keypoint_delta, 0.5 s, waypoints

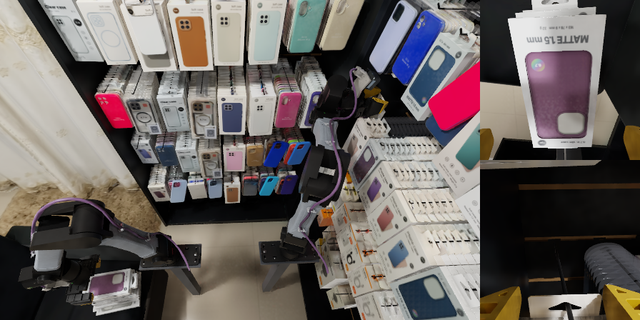R 463 476 620, 99 -11 1, 1 0 -100, 54. L -498 939 163, 3 100 -1, -15 2 99, 92. Camera 1192, 2 80 60, 100 -2 0

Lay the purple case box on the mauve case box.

R500499500501500488499501508 L500500500499500504501500496
